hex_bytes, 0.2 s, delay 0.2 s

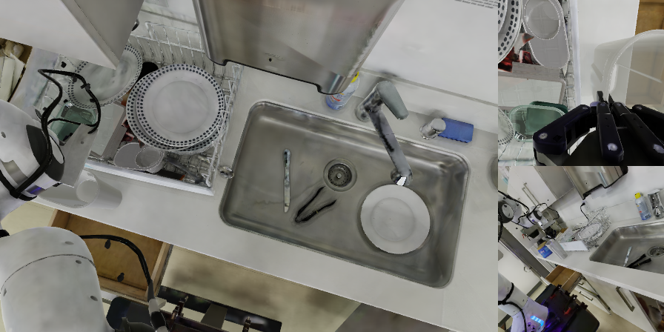R -445 883 179, 0 100 -7, -28 -7 -96, 4. Camera 1077, 0 98 21, 100 0 0

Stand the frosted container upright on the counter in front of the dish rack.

7FB802807800800800F34
